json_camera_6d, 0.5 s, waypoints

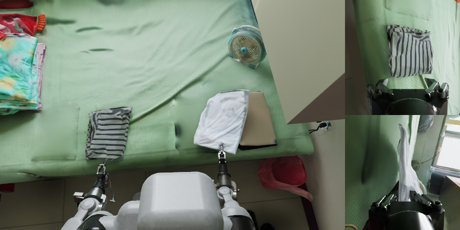R 277 168 1471, 5 -84 54, -21 -54 -82, 26. L -343 274 1355, 1 -43 90, 1 -90 -43, 87. Camera 1504, -1 -38 -92
{"right": {"position": [0.277, 0.168, 1.471], "rotation": [-0.976, 0.077, 0.202, -0.211, -0.536, -0.817], "gripper": 0.026}, "left": {"position": [-0.343, 0.274, 1.355], "rotation": [-1.000, -0.011, 0.005, 0.008, -0.903, -0.430], "gripper": 0.087}}

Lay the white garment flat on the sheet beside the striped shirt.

{"right": {"position": [0.266, 0.163, 1.467], "rotation": [-0.980, 0.096, 0.172, -0.196, -0.524, -0.829], "gripper": 0.000}, "left": {"position": [-0.343, 0.274, 1.356], "rotation": [-1.000, -0.011, 0.005, 0.008, -0.903, -0.430], "gripper": 0.087}}
